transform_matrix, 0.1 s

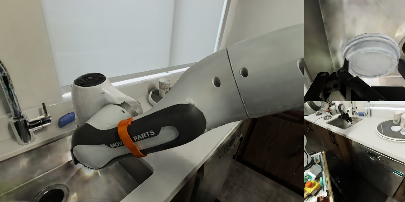R 586 584 -12, 28 5 -96, -33 94 -5, 78. Camera 136 566 420, 83 -36 -42, -38 -92 5
matrix: -0.901 -0.332 0.280 0.586 -0.332 0.942 0.049 0.584 -0.280 -0.049 -0.959 -0.012; gripper: 0.078

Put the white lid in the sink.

matrix: -0.904 -0.300 0.306 0.595 -0.306 0.952 0.029 0.584 -0.300 -0.068 -0.952 -0.089; gripper: 0.037
